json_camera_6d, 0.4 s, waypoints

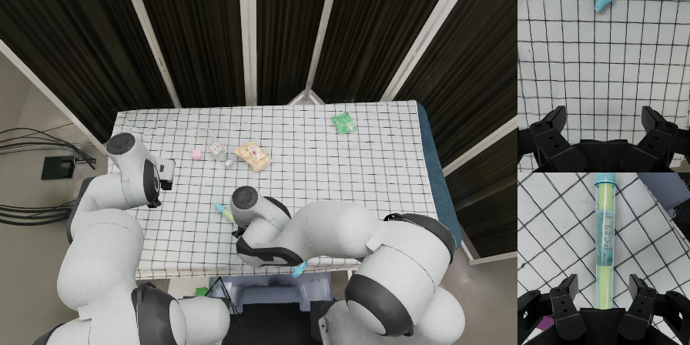R -38 194 1098, -1 39 92, -62 72 -31, 60. L -331 61 1024, -1 40 92, -2 92 -40, 85. Camera 1166, 0 -40 -92
{"right": {"position": [-0.038, 0.194, 1.098], "rotation": [0.785, 0.571, -0.239, -0.619, 0.720, -0.313], "gripper": 0.060}, "left": {"position": [-0.331, 0.061, 1.024], "rotation": [1.000, 0.026, -0.003, -0.025, 0.916, -0.400], "gripper": 0.085}}

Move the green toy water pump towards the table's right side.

{"right": {"position": [-0.037, 0.216, 1.144], "rotation": [0.785, 0.571, -0.239, -0.619, 0.720, -0.313], "gripper": 0.060}, "left": {"position": [-0.331, 0.061, 1.024], "rotation": [1.000, 0.025, -0.004, -0.024, 0.916, -0.400], "gripper": 0.085}}
